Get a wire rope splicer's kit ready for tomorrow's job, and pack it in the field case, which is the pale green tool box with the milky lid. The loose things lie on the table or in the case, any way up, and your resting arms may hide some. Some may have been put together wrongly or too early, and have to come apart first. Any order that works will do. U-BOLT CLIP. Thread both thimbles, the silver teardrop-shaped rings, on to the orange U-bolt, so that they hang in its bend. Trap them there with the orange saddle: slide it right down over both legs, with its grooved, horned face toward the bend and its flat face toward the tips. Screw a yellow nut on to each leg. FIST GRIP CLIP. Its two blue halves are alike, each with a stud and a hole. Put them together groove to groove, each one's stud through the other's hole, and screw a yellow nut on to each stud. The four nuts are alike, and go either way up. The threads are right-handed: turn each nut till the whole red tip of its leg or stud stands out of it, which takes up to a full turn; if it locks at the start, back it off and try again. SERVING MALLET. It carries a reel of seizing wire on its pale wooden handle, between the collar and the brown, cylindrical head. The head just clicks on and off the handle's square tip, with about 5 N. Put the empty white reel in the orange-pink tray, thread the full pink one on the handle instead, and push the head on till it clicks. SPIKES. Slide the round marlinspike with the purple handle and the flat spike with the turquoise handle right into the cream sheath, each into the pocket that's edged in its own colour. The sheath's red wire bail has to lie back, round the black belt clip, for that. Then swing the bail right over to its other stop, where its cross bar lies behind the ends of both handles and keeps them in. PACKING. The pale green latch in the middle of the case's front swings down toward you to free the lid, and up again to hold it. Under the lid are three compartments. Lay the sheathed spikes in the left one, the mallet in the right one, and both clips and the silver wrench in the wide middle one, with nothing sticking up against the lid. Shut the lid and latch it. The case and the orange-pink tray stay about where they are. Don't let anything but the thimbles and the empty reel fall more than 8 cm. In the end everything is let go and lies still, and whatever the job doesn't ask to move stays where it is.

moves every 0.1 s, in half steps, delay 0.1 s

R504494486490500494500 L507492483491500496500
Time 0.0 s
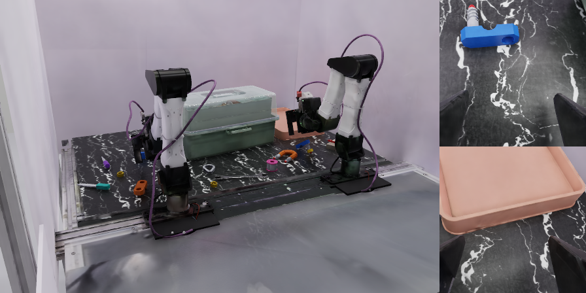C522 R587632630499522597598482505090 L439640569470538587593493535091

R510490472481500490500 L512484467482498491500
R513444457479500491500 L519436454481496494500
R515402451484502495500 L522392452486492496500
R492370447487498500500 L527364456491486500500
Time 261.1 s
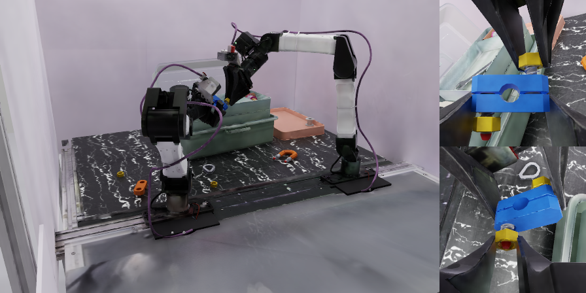C522 R506586558434558453447509585022 L499588559565482573572545447070

R491498491394574427490
R488500495394574427490
R486504499395574427490
R485508501395574427490
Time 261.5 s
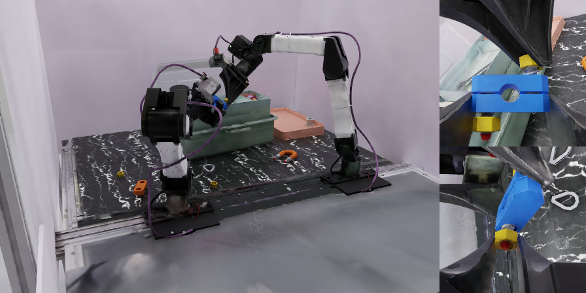C522 R505587559435556449484556581022 L499588559565482574572545447070

R483510502394576425490
R486500503397574430490
R489492506398576432490
R489492506395578431490 L504500498
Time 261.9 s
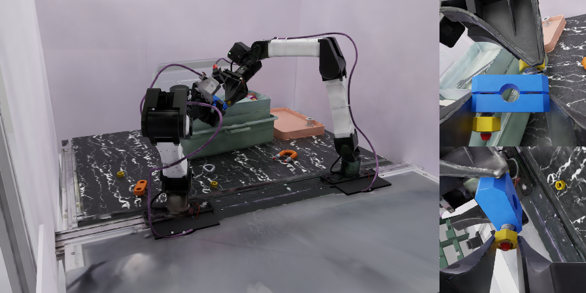C522 R505588559435552444538585535022 L498588560564482574573544448070

R491494509399578429490 L505498497
R494494510401578428490 L504498495
R495496512402576430490 L504496498
R498498510412570436490 L504496498
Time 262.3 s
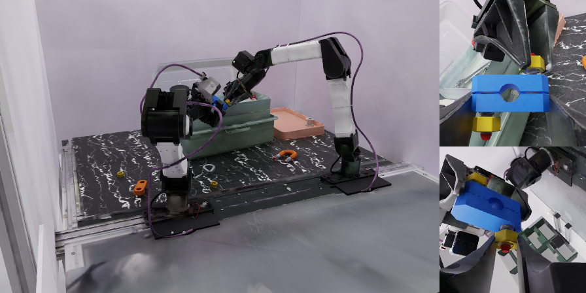C522 R506589559433549444566573484022 L498589559565482574573544447070

R501502506422562442490 L504496498
R503504505446546458490 L502496499
R503506505466532470490 L500498500
R498508505484520483490
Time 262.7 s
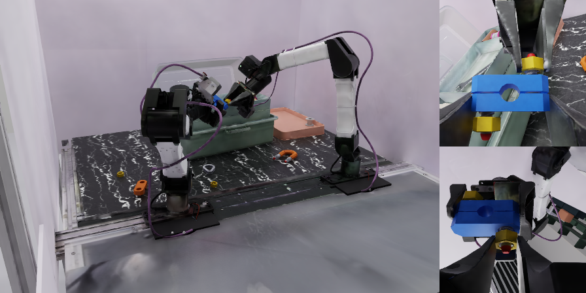C522 R507588558431546444572540444022 L499588559566481573571546447070

R494510506494512489490 L496504502
R494510506501508493490 L496504502
R494510506504506495490 L496504502
R495510507504506495490 L496504502
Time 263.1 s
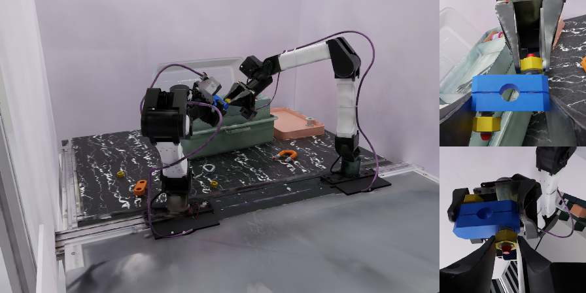C522 R507588558431545444572535440022 L499588559566481573571546447070

R495510507504506495490 L498504501
R494510506504506495490 L498504501
R495510507504506495490 L498504501
R497510506505506497490 L498504501
R496510505505504497490 L498504501
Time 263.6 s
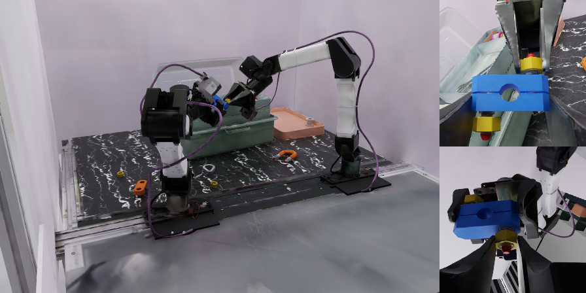C522 R507588558431545444572534440022 L499588559566481573571546448070

R497510504505504497490 L498504501
R497508504505504497490
R499508503
R501506502
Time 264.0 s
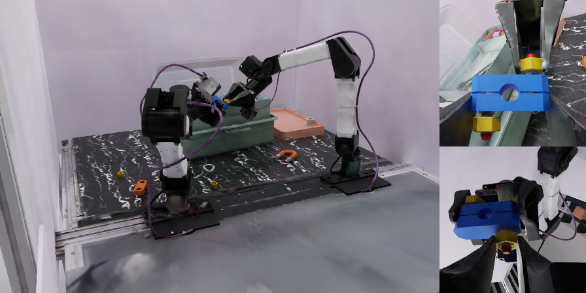C522 R506589559431547445571535439022 L499588559565482573572546447070

R501504502
hold
hold
hold
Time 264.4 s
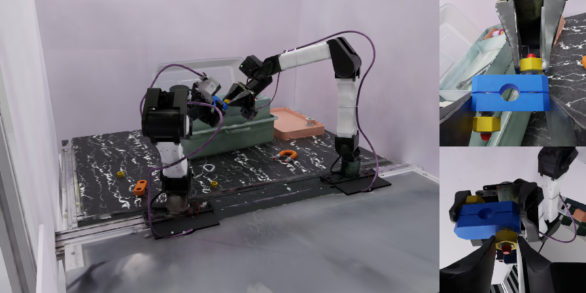C522 R506589559430548446571535439022 L499588559565482573572545447070

R502500499500500500508
R502498499
R501496497500500500516
R501494497500500500515
R502496499498500501512
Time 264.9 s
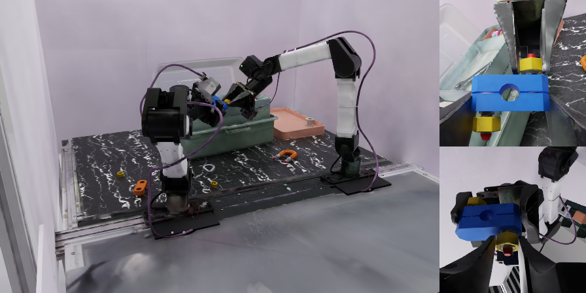C522 R505590559430549449570536439036 L500588559567481572571545446070

R504496495496496500500 L493502504
R523480506497494504500 L494502506
R542464516499492507500 L494502506
R556482516510488510500 L494502506
R566496508520482512500 L492502506
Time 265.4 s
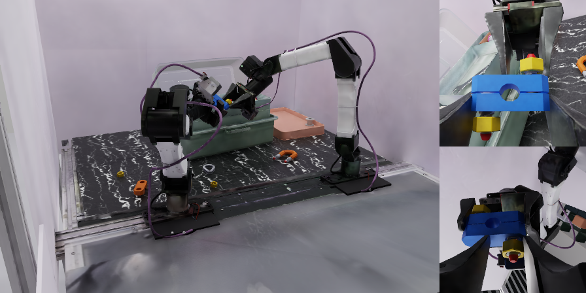C522 R508591562430551450570537439036 L500588558568481571570546445070

R569504488535472520500 L492502506500494500490
R574518472543466522500 L492502506500494500490
R590542466560452527500 L492502506500494500490
R603558468573442531500 L491502505
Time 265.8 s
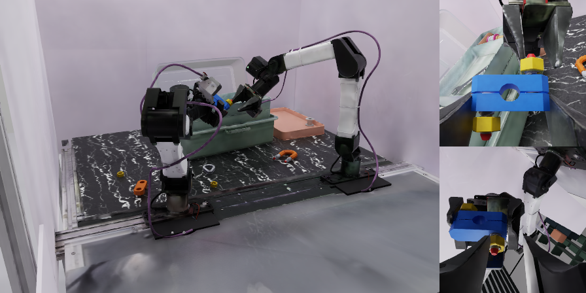C522 R516596561431556454573554458036 L500588558568481571570546445070

R615572477585428536500 L493504524494494501490
R621578485592418537500 L495506541487494500490
R623576501595408538500 L502506572476494501490
R622574512594400536500 L508512591470494503490
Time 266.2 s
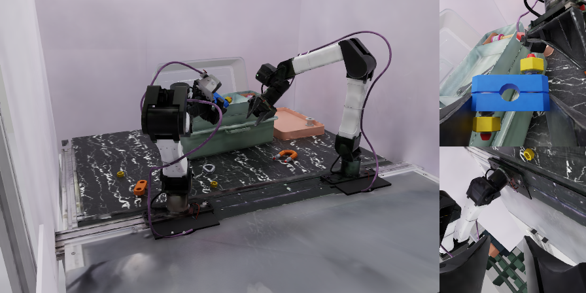C522 R531609561437567460570571509036 L500586563566482573571544446070

R619572527588392533500 L515516610459496504490
R617576537584386530500 L517514618456496503490
R610564553582380531500 L518508624452498503490
R600556565582374531500 L521508625449498502490
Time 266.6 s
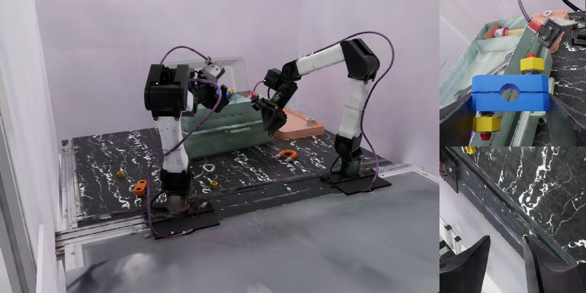C522 R544618568444576467545562564036 L502582583565495576572536441070

R593552573575368530500 L522514622447498503490
R585544579573360531500 L523520619446498501490
R571532582565358533500 L523532617445500502490
R558524583561358533500 L523538617444500500490
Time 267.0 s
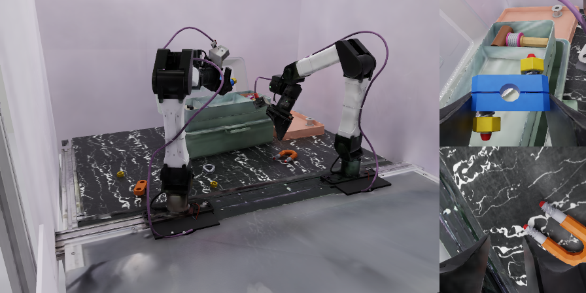C522 R554627577454583468508540592036 L505578603564507577573527437070

R545518576552364534500 L523544612447500499490
R538518563541370530500 L526546604452500499490
R528512544530386527500 L524552592458502497490
R519506526519402524500 L524552583462502497490
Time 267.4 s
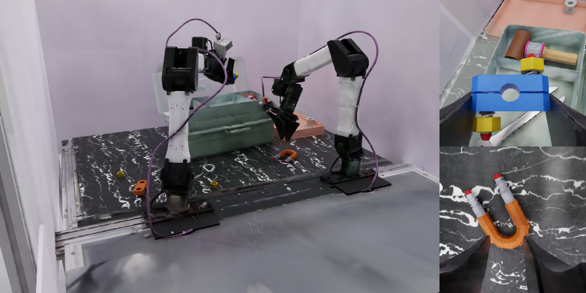C522 R561633592465589469447508584036 L508578628562521575574516435070

R510498506509426520500 L519568553465502498490
R504492495501444515500 L515582528466502500490
R501488488493464513500 L512578501469504501490
R500486484489480508500 L511560492475504500490
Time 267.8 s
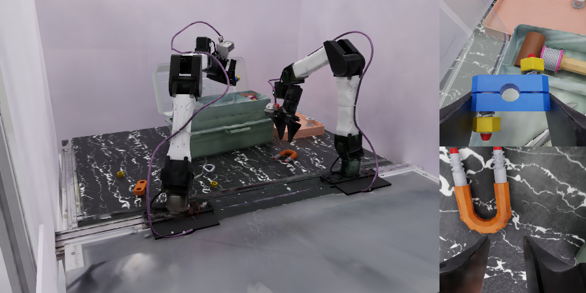C522 R562635595471590469423497564036 L510586637561531573574509434070

R499484480486490508500 L510534488484504500490
R499484478483494507500 L510518488490504498490
R499484478482498505500 L510510490494504497490
R499484478482498505500 L511508492496504497490
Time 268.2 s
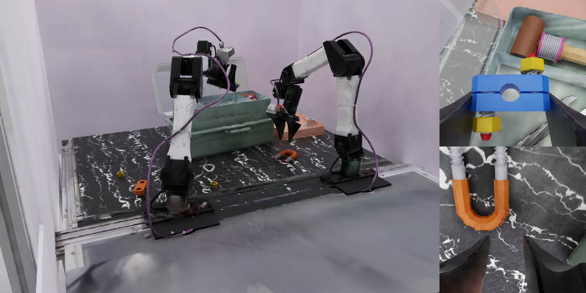C522 R562635596471591469420496560036 L510590636561535571574506433070

R499484478482500505500 L510506493496504497490
R499488473482500505500 L510506493496504497490
R499492473486502503500 L510506493496504497490
R500496479489502501500 L508508494496504497490
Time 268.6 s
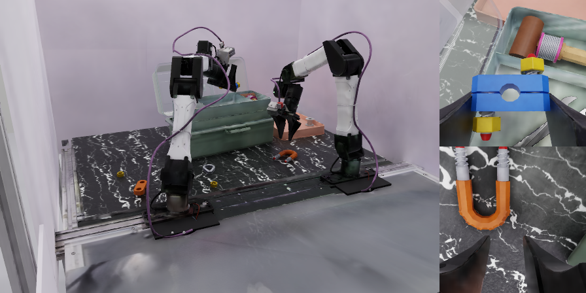C522 R562633594470588464420497560036 L510590636561535571574506433070

R501498488494502501500 L506506494496504497490
R500500496 L506506494
L504506495
L503506496
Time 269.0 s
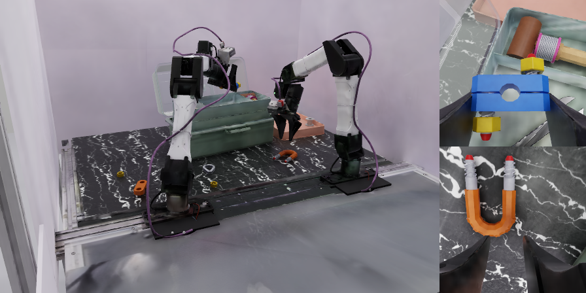C522 R562633592469587461420499560036 L511590636562535570574505432070

L501506497
L499506498
L500506500
L498506501
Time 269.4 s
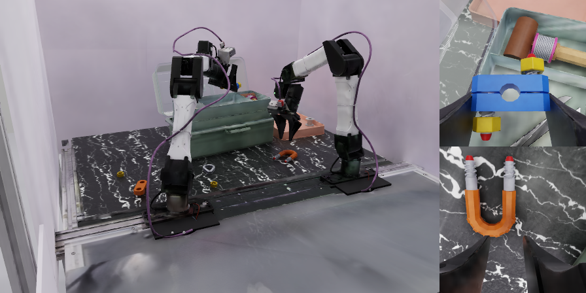C522 R562632592469587461420499560036 L511590635563535570573505432070

L498506501
L498506501
L498506501
L498504501
L498504501
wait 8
L502518499493500504490
L503534496486502508490
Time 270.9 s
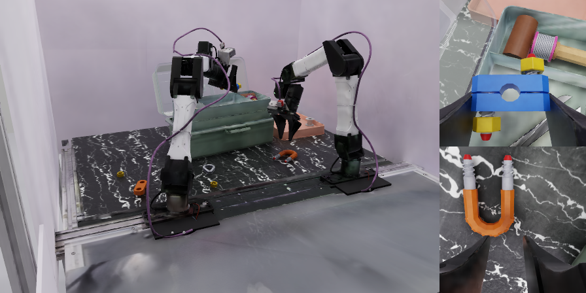C522 R562633593469587461420498560036 L511591635563535569573504432070

L504540498492502506490
L503532501502502504490
L504522498508502502490
L502514499510502502490
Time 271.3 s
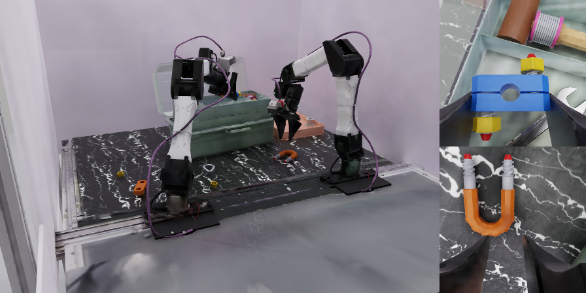C522 R562633593469587462420498560036 L511603634562544565573498431070

L504488503516502500490
L504472507519502501490
L503478505513502502490
L502486504505500502490
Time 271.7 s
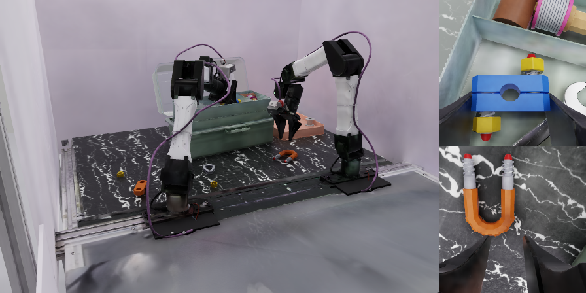C522 R562633593469587462420498560036 L511607635563542566572499431070

L503486501
L503484501
L503484501
L503486501
L503484501
L503484501
L503486501
L501486502
L501486502
L498486501
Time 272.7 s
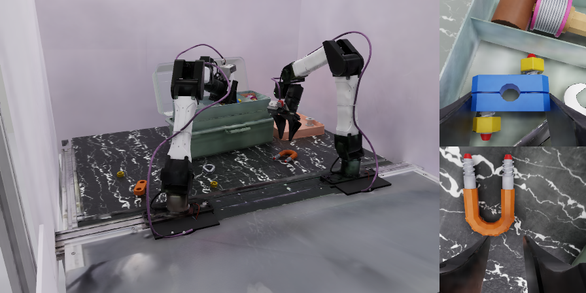C522 R562633593469587462420498560036 L512607635563542565572500431070

L496486502
L496486502
L496486502
R492522493 L496486502503500501514
R483544489501502502500 L496486502504500500509
